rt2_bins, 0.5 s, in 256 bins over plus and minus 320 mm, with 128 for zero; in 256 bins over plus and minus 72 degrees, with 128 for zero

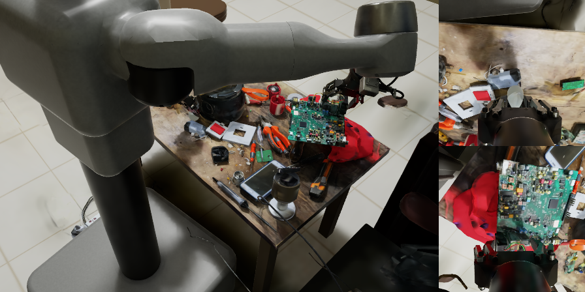R 608 -262 130, 16 32 -93, -56 81 18, 74. L 374 98 53, 42 -4 -91, 8 100 0, 33. Camera -325 -591 947, 52 44 -73, 64 -77 0

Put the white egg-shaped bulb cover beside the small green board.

0 128 128 128 128 128 128 159 127 138 129 128 128 127 189
